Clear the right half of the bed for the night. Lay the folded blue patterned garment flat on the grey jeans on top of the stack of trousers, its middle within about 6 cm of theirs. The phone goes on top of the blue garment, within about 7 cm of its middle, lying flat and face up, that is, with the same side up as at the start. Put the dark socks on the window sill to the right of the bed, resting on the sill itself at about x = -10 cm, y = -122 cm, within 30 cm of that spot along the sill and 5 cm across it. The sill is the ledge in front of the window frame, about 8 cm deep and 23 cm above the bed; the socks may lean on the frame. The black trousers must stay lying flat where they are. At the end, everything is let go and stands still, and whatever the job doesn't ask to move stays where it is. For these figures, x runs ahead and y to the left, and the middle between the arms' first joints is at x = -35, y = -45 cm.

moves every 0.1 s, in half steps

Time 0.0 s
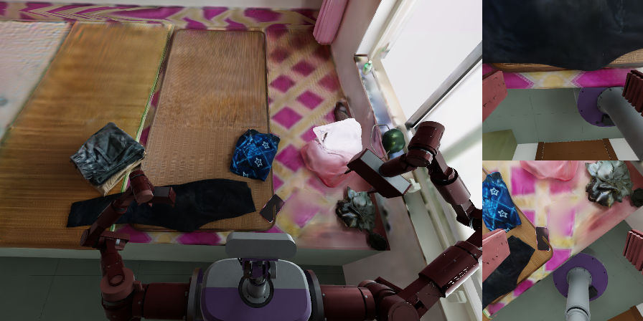C560 R609701342501597525573516433092e679678300 L418775345503600502600497495092e362759304

L509502508503502499500
L516504516504506501500
L537510537507512497500e493472514
L557514555511516495500e497470522
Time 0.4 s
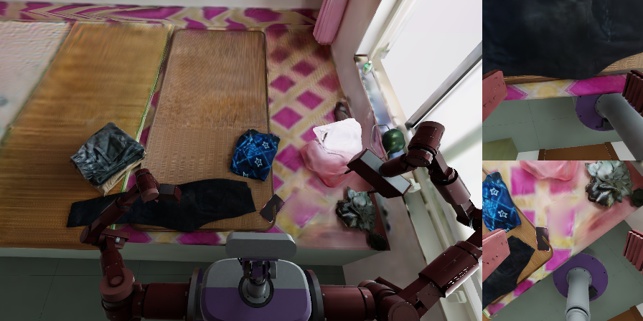C560 R609701342501597525573516433092e679678300 L425776352506600506599495489092e363757307

L567514569516520494500
L580518578517522492500
L581520579516522494500
L583518578516522494500
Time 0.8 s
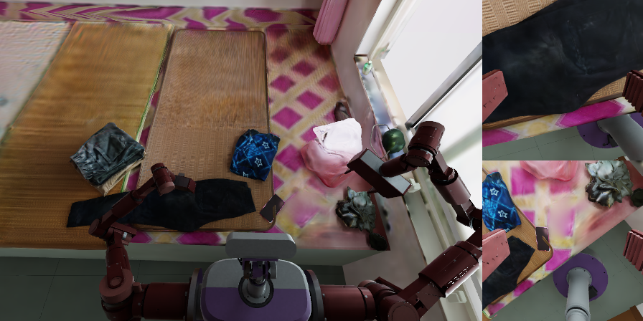C560 R609701342501597525573516433092e679678300 L439780367512598516596492475092e369756312

L584518579517522492500
L583520581519522494500
L581520579519522494500
L583518578516524494500
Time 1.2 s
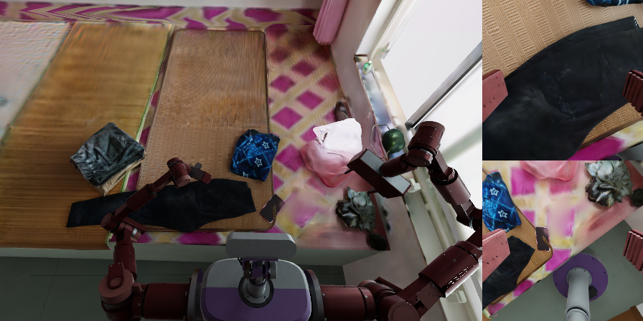C560 R609701342501597525573516433092e679678300 L458784385522594526590491458092e378757318

L584518579516522494500
L584518579517522492500
L585520577517522492500
L584518579517522492500
